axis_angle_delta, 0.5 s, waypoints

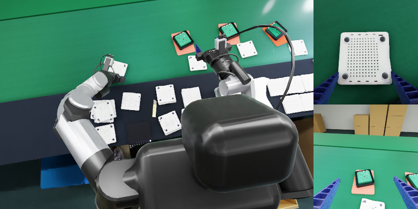R 535 -222 248, 95 15 -27, 16 -99 2, 103. L 546 271 14, 53 -24 -81, -41 -91 -1, 100. Camera 74 106 1022, 24 -5 -97, -17 -99 1

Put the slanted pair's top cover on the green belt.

left position: -0.1 0.0 -1.0; rotation: 0.42 0.31 -0.85 0.4; gripper: 8.9
